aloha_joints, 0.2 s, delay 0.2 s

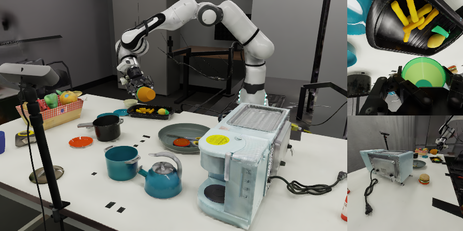R joints -59 44 -7 -82 39 94 -122, 390 -474 109, 32 62 -71, -72 65 24, 80. Camera 1616 296 555, -84 -41 -36, -44 90 0
[-1.027, 0.774, -0.127, -1.429, 0.677, 1.633, -2.121, 0.91]

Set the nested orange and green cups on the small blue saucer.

[-0.846, 0.738, -0.237, -1.376, 0.444, 1.774, -1.891, 0.45]
